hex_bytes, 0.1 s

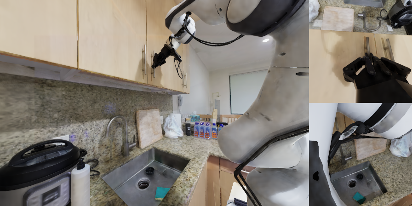R 0 -281 724, -65 62 43, -56 0 -83, 12. Camera 590, 0 -1 100, 100 2 0

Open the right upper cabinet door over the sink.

85B7ED78D7E28017E9FFF
